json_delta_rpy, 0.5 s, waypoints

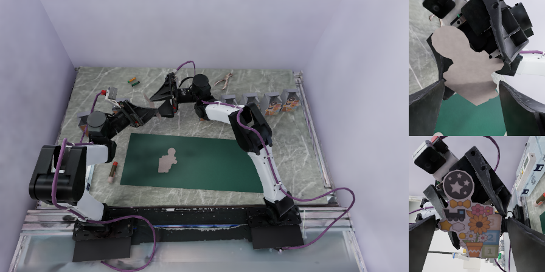R 388 120 205, -10 99 5, -1 5 -100, 88. L 370 132 201, 67 -74 6, -52 -41 75, 68. Camera -160 24 952, 48 -9 -87, -8 -100 6

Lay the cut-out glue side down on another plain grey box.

{"right": {"position": {"x": -2.6, "y": -4.8, "z": 3.6}, "rotation": {"roll": 0.1, "pitch": -0.7, "yaw": -1.0}}, "left": {"position": {"x": 0.2, "y": 0.0, "z": 2.2}, "rotation": {"roll": -0.1, "pitch": -0.5, "yaw": 0.0}, "grip": 0.66}}
